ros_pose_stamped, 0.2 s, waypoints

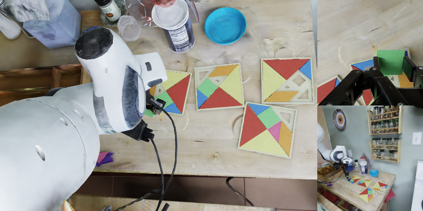R 379 24 72, -2 -1 -100, 41 91 -2, 41. Camera 144 -205 856, 28 24 -93, 7 -97 -23
pose: {position: {x: 0.3786, y: 0.0239, z: 0.0720}, orientation: {x: -0.212, y: -0.977, z: 0.007, w: 0.010}}
gripper: {position: 0.0410}

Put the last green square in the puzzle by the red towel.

pose: {position: {x: 0.3946, y: -0.0136, z: 0.0730}, orientation: {x: -0.233, y: -0.972, z: 0.001, w: -0.001}}
gripper: {position: 0.0309}
